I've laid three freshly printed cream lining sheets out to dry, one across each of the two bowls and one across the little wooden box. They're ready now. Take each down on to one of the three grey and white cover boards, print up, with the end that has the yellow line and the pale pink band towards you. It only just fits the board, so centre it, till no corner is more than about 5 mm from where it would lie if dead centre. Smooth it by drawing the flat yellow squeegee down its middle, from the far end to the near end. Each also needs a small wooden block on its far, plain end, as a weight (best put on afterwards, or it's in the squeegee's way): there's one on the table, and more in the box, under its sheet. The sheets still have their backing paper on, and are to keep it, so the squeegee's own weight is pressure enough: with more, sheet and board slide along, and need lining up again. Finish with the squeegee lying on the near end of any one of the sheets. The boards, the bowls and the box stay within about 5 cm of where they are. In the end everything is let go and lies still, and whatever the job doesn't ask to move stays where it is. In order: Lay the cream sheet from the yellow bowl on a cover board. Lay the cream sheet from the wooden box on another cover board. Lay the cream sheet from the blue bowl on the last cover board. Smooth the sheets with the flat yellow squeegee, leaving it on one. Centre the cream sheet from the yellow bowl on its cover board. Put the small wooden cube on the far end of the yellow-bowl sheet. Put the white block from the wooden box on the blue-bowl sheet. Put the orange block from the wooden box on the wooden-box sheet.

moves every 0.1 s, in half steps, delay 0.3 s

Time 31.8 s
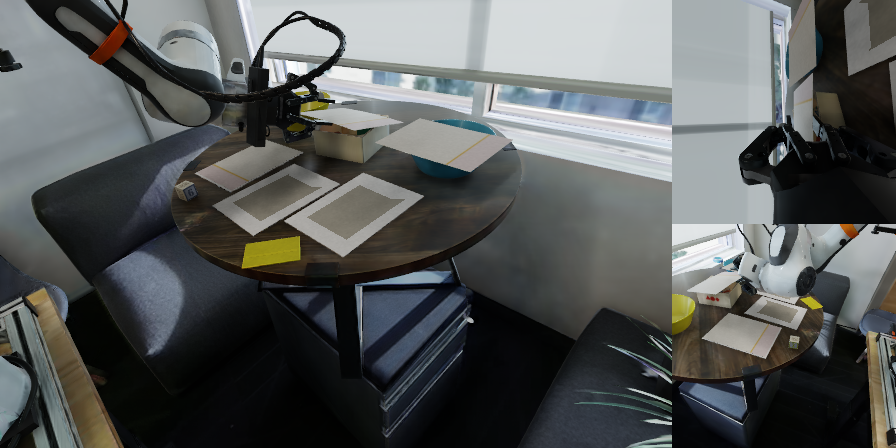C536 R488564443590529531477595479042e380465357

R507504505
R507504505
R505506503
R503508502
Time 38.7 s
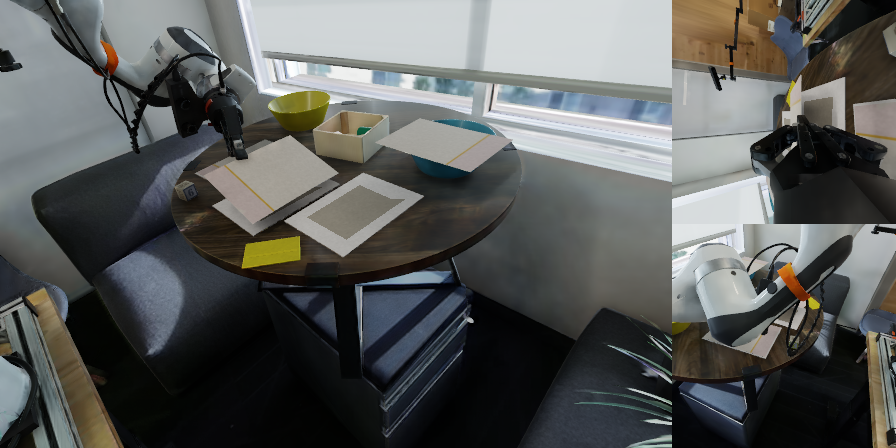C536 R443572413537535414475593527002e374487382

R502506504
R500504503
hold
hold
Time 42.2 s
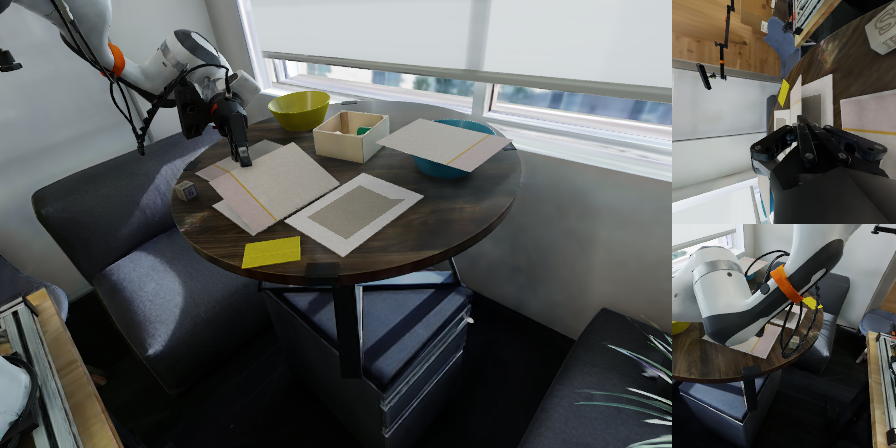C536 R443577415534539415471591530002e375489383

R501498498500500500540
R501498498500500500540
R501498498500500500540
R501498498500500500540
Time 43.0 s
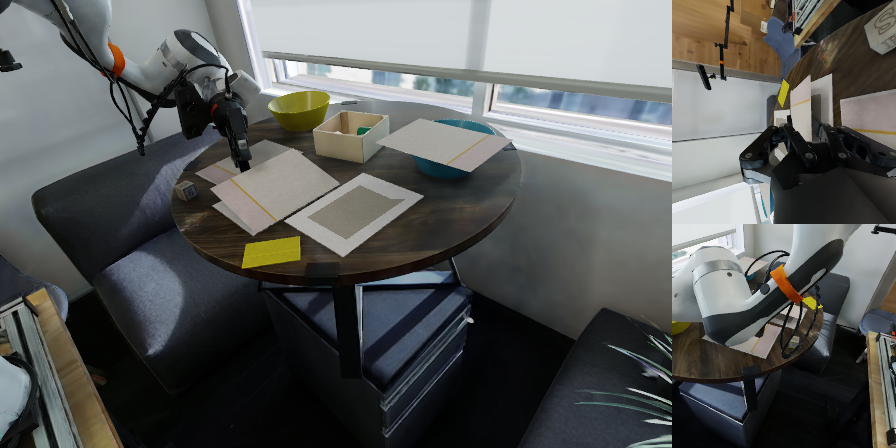C536 R443577415534539415472591531048e375489383

R498500499500500500516
R498500499500500500507
hold
hold
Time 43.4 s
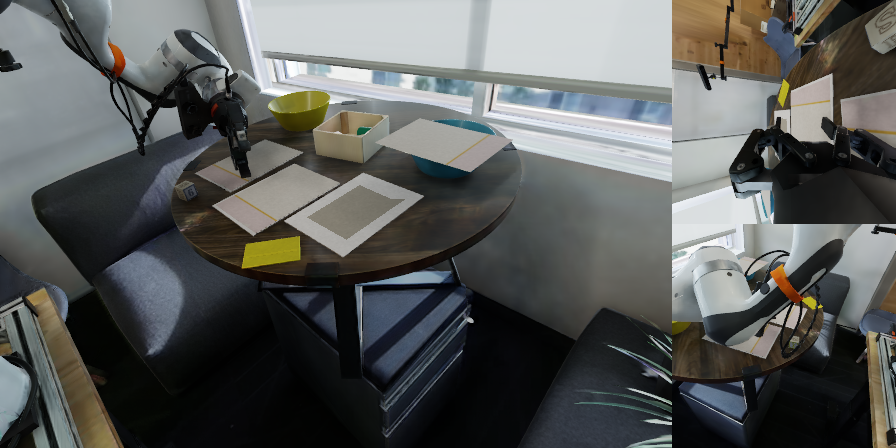C536 R444577415534539415472591531077e375489383

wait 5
R488496513
R474494526
R472462529
R475426529
R508410513497488500500
R540406499496476502500
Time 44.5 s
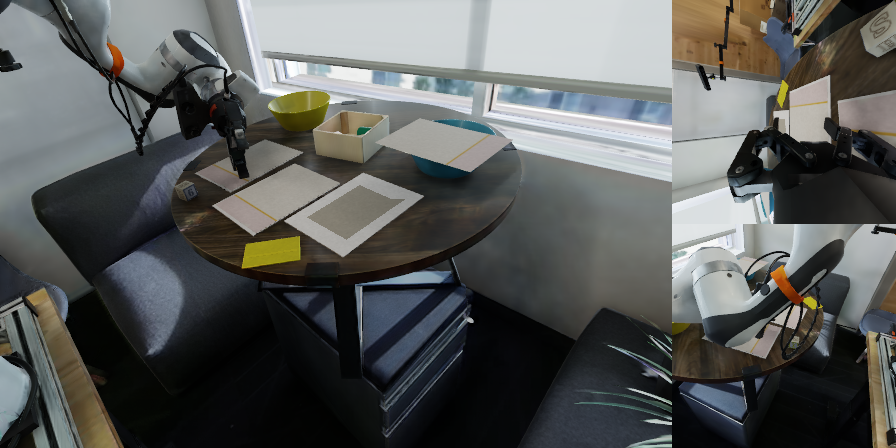C536 R441577417535540415471591531081e374488382

R573428484493462503500
R591458472490452503500
R571480470492460504500
R572492465489458505500
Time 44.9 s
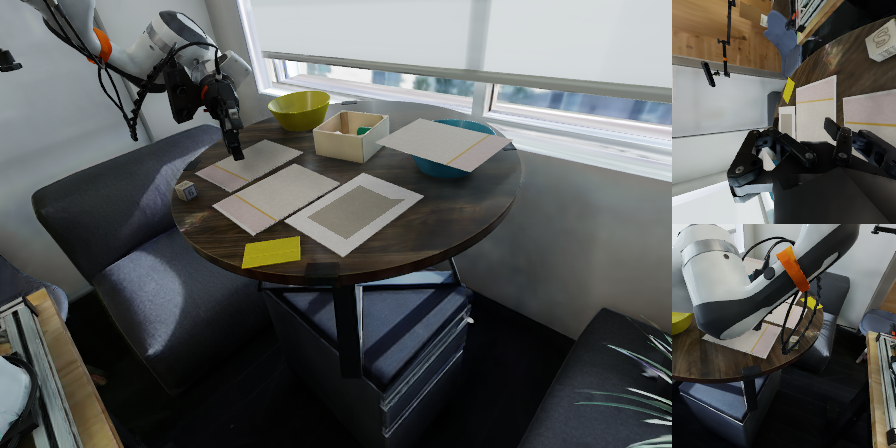C536 R443567419540541418471591531081e373485380

R578492470492454504500
R564490477492462504500
R569488473492460504500
R577486474492456504500
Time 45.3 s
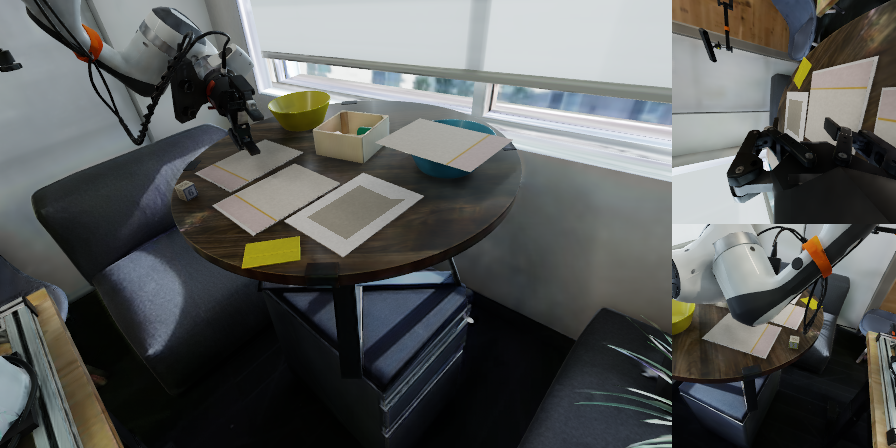C536 R455565416555539426466591523081e373477374

R563486481492462504500
R570486478492458504500
R577484479492454501500
R562484485492462501500
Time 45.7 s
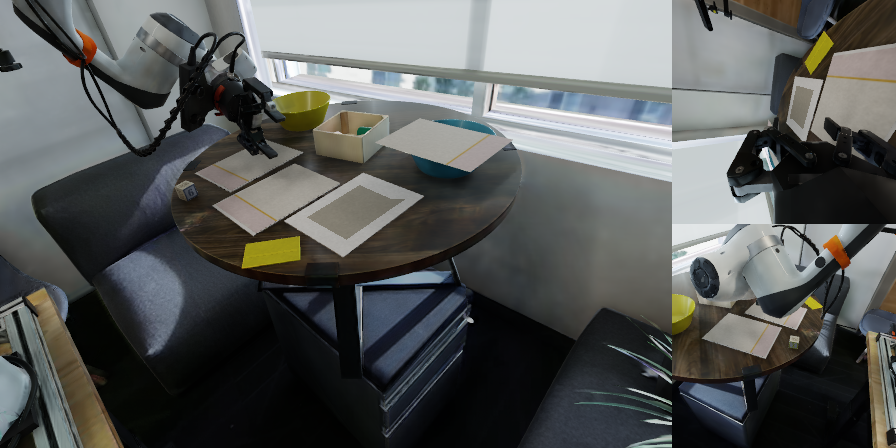C536 R466565412568539438462591515081e374471367

R567484479492460501500
R576484480490454503500
R563482488492462501500
R570482481492460501500
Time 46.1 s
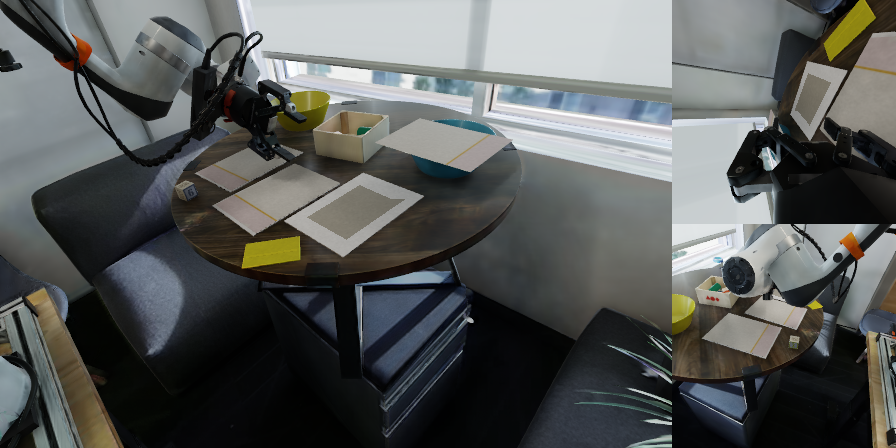C536 R475565409577538449460591508081e375467361

R576482483490456500500
R563482491490462500500
R570482484491462499500
R578482487494456498500
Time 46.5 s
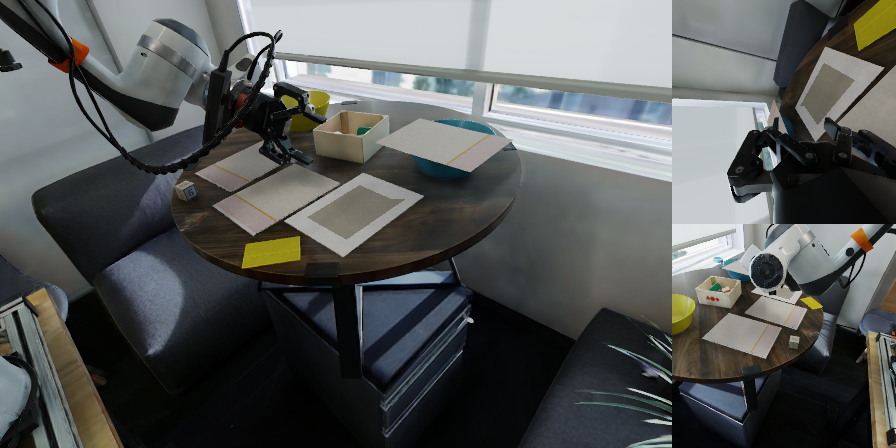C536 R486565406586539467458591498081e377463354

R565482492494464498500
R572482485494462498500
R578482487495458497500
R565482495496466495500
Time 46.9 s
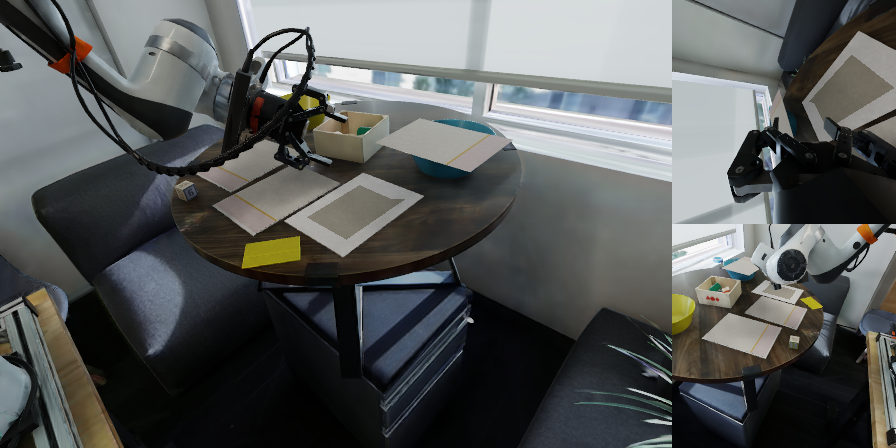C536 R495565403590539481458590489081e379461349

R577482489495464494500
R585480495495460494500
R576480503495464494500
R581492507497470490500
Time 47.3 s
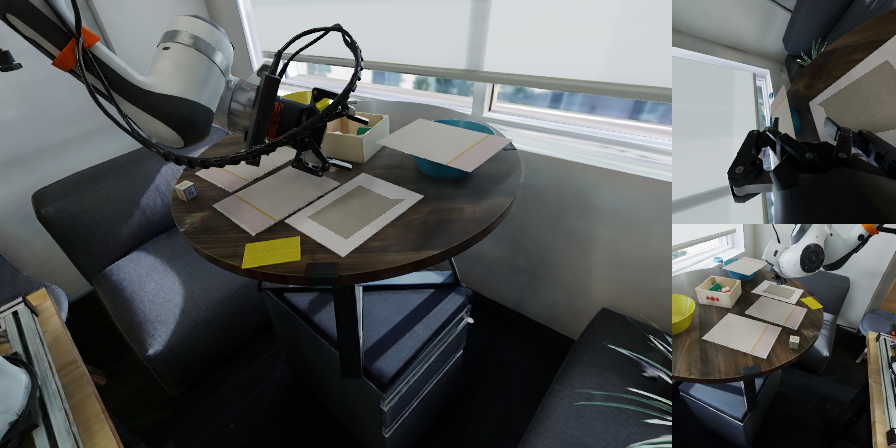C536 R504566399591540496460590481081e382461345

R579504517498474489500
R576516528501476488500
R572520530501478488500
R561516531500482490500
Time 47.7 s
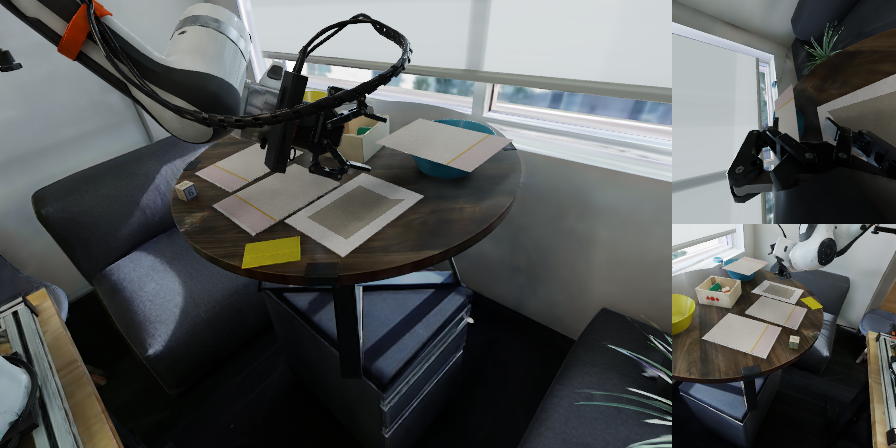C536 R511564396591539511464590475081e385461343

R552514534500488490500
R543512536501492491500
R539510538503492490500
R540508536502492487500
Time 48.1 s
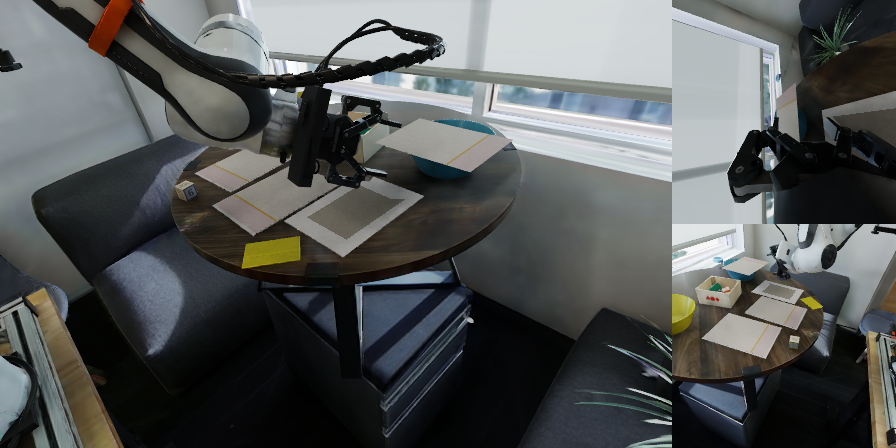C536 R517567396591537518468591474081e389464345

R543508533502494484500
R543508533502494484500
R541504532502494484500
R537500531502494487500
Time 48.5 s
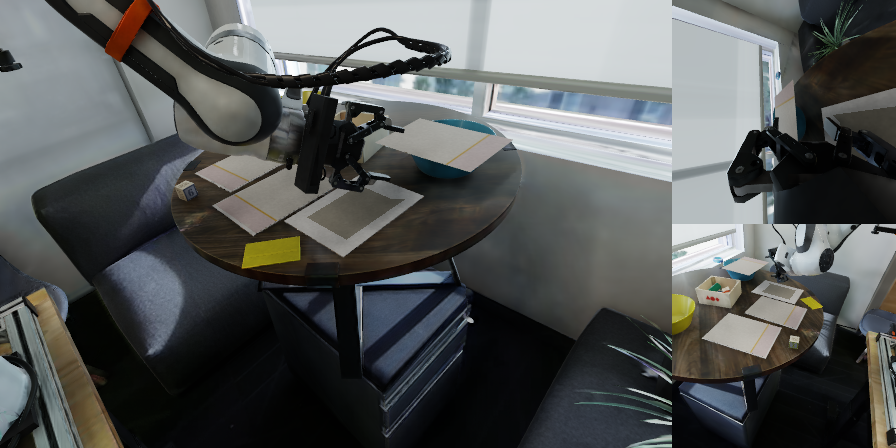C536 R518570397591536520469592476081e391466347

R535494527501494488500
R533490526498494489500
R533488526498494489500
R531488525498494489500
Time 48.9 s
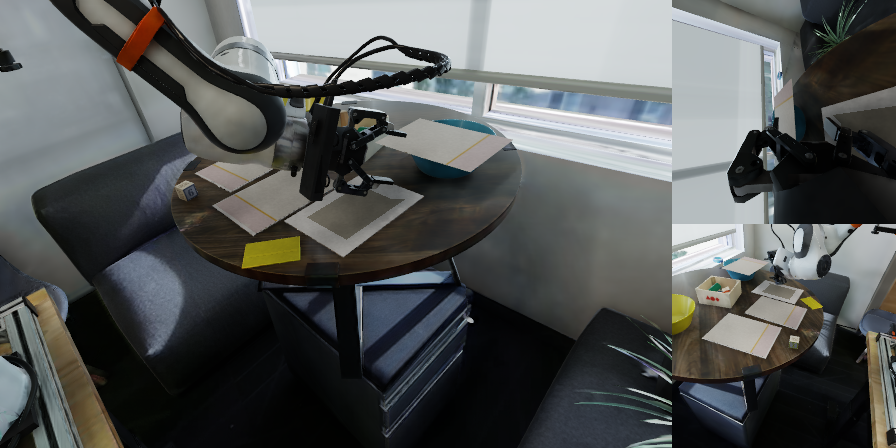C536 R519572398592534520470593478081e393467349

R526494521499494492500
R520500514499496494500
R511502508
R505500503
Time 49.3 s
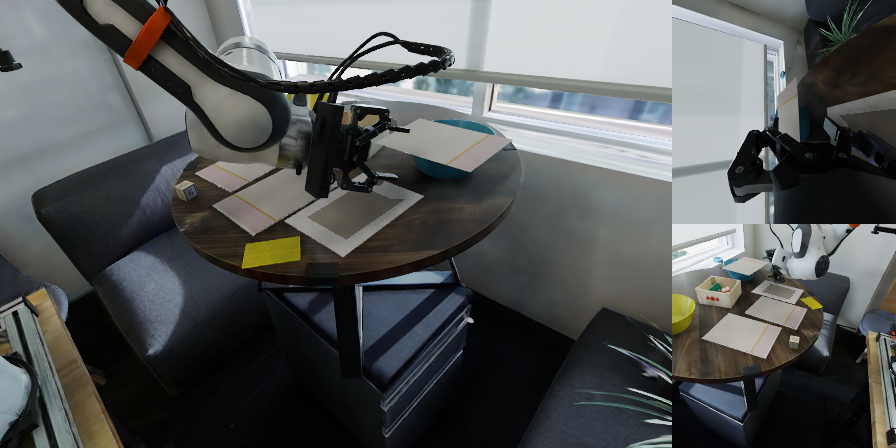C536 R522571400592531522474594477081e394468349

hold
R497496498
R495496497
R495496497
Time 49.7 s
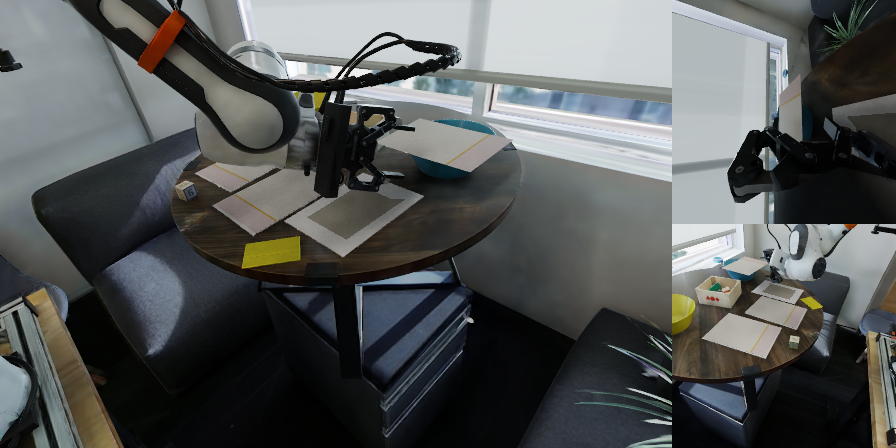C536 R524571402593530523476594476081e395470351

R495496497
R495496497
R495496497
R495496497
R495496497
R495496497
R495498497
R495498497
R495500497
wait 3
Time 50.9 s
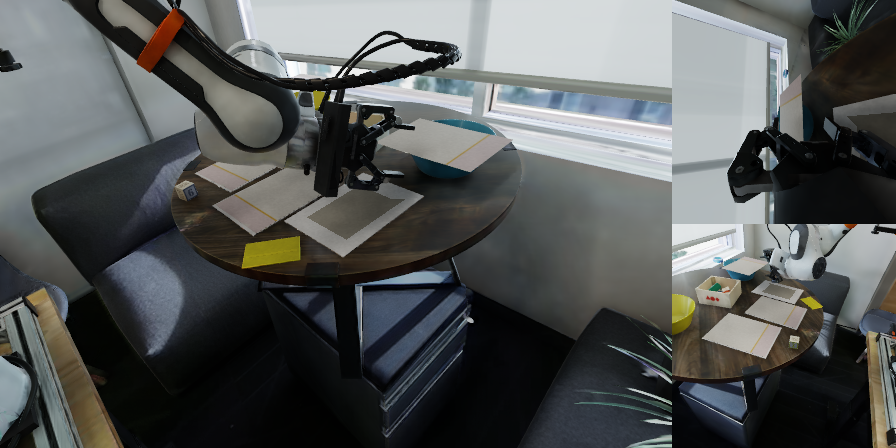C536 R524571402593530523476594476081e395469350

hold
hold
R507510505498500499461
R511520508498500499461
R518524516498500499464
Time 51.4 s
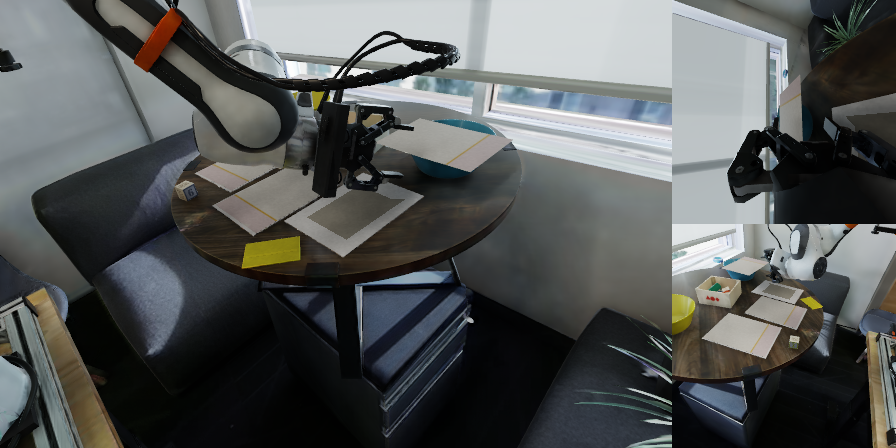C536 R523571401593530523476594476081e395469350

R527528524498500499474
R537526531498500499483
R545522540500500500491
R550518541
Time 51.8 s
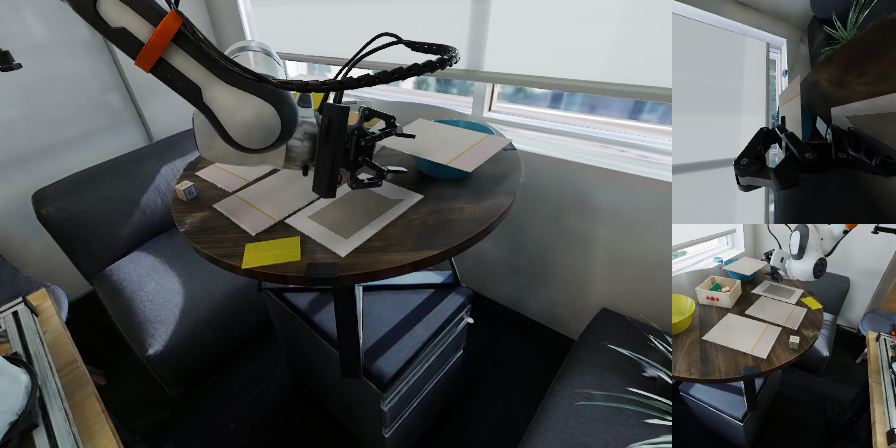C536 R523571401593530523475594476055e395470351

R550520541
R539522531
R531524522
R521512515
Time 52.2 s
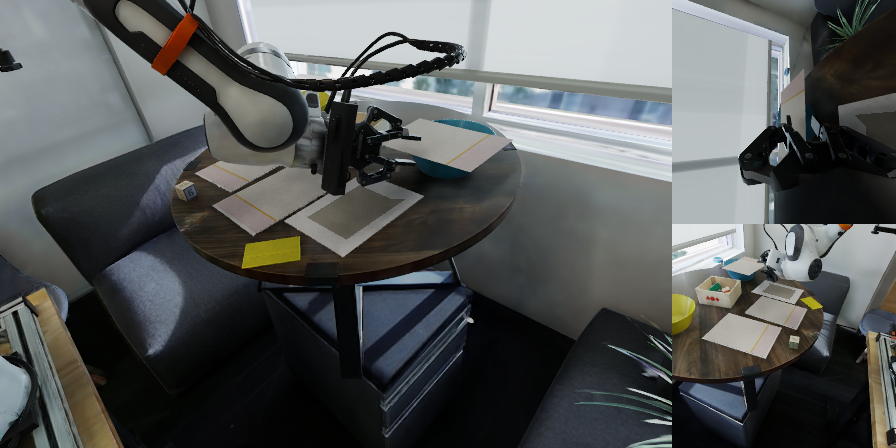C536 R527571406593528524478594476041e397472353

R518498513
R516480512
R516466512
R515456510
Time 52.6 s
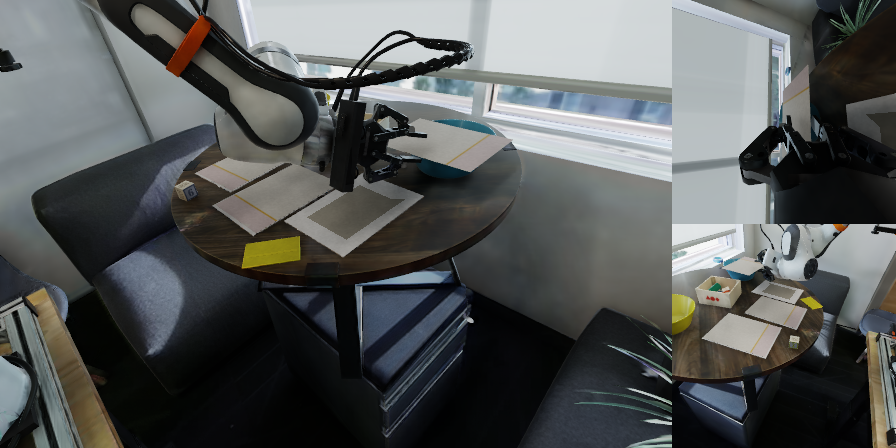C536 R529572407593528524478595477041e399474354

R514450508
R511466505
R508482503
R506498502495502504500
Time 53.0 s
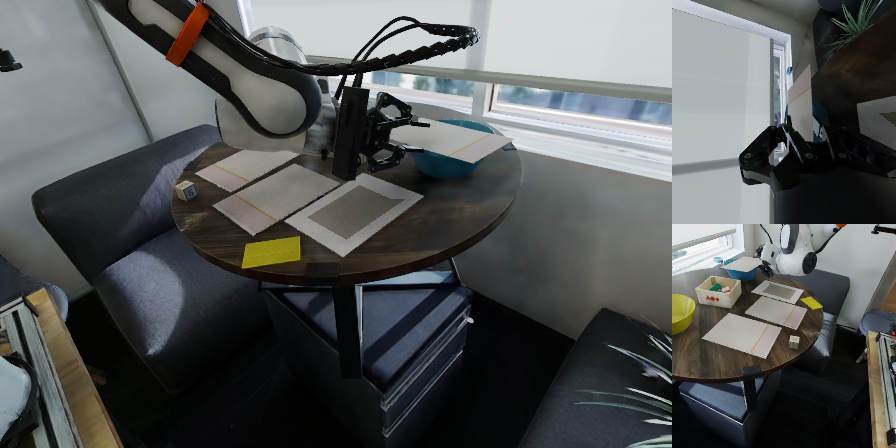C536 R531566409593528524477595478041e398473353

R506506502495502504500
R506508502495502504500
R506508502495502504500
R506506502
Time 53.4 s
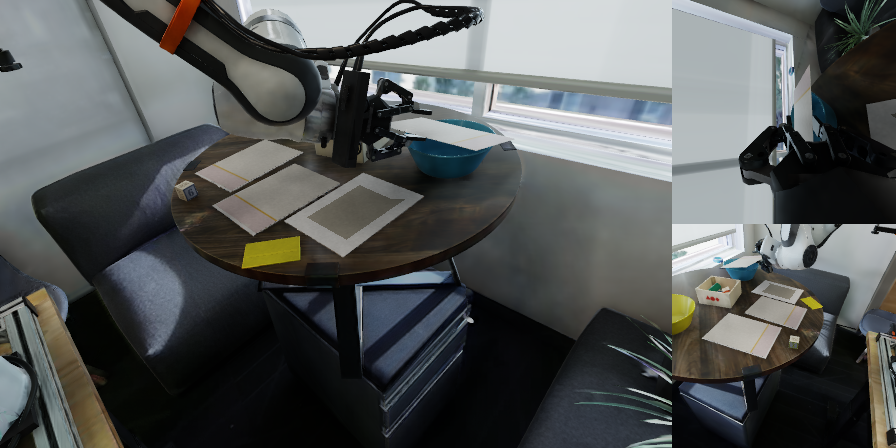C536 R531562409593528524477595478041e397472352

R508504503
R508506503
R506506502
R505508503
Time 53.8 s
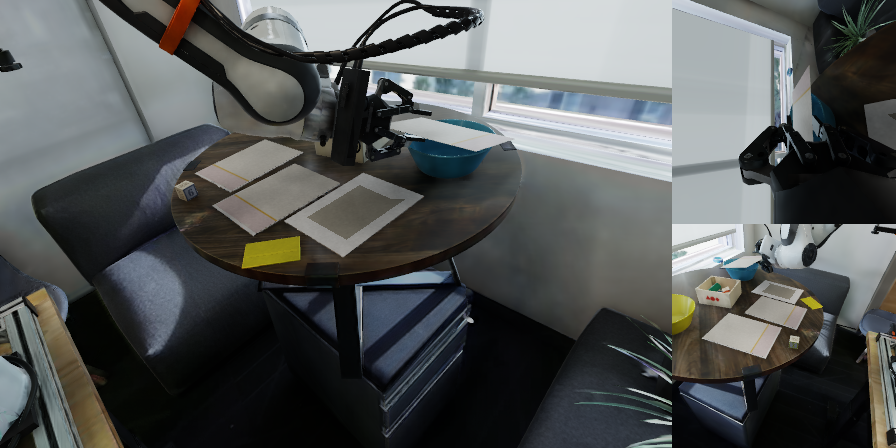C536 R531562409593530523476594476041e398472352

R503506502
hold
hold
hold
